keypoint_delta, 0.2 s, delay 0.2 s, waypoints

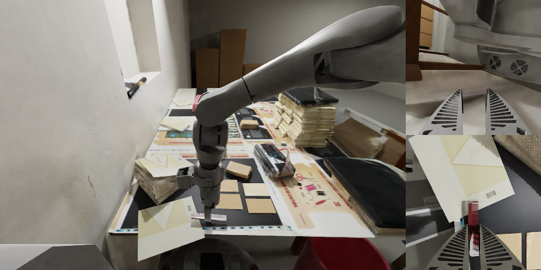R 12 540 353, 0 100 1, 10 -1 100, 21. L -219 740 92, -8 65 76, 20 76 -62, 53. Base. Camera 576, -1 51 86, 100 1 0

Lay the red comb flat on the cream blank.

R458500501510500502498500494 L499501500501504497499497503 B499499500
